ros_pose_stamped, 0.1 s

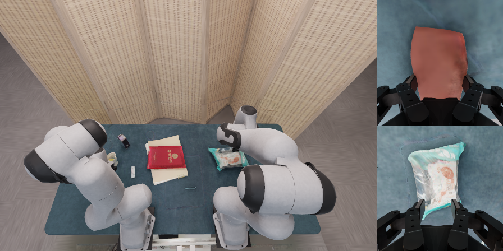R 347 -293 190, -1 0 -100, -100 -2 1, 42. L 151 464 16, -37 12 -92, -30 -95 0, 68. Camera -170 -10 1159, 57 -2 -82, -3 -100 1
right_pose: {position: {x: 0.3471, y: -0.2930, z: 0.1902}, orientation: {x: 0.715, y: -0.699, z: -0.003, w: 0.001}}
right_gripper: {position: 0.0423}
left_pose: {position: {x: 0.1509, y: 0.4644, z: 0.0161}, orientation: {x: -0.969, y: 0.148, z: 0.198, w: 0.030}}
left_gripper: {position: 0.0678}

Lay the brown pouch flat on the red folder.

right_pose: {position: {x: 0.3469, y: -0.2929, z: 0.1905}, orientation: {x: 0.715, y: -0.699, z: -0.003, w: 0.000}}
right_gripper: {position: 0.0421}
left_pose: {position: {x: 0.1496, y: 0.4645, z: 0.0155}, orientation: {x: -0.969, y: 0.145, z: 0.199, w: 0.029}}
left_gripper: {position: 0.0278}
